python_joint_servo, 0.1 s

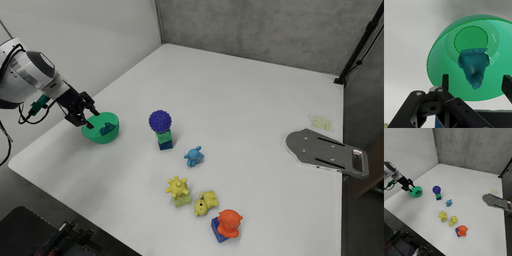R joints 33 45 4 -100 -35 137 129, 547 329 117, 16 -30 -94, 90 43 2, 70. Camera 225 -302 661, 60 34 -73, 44 -90 -5
arm.servo_j([0.568, 0.794, 0.075, -1.744, -0.603, 2.389, 2.249])
arm.gripper.move(0.070)

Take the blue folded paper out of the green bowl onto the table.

arm.servo_j([0.572, 0.800, 0.072, -1.736, -0.608, 2.387, 2.257])
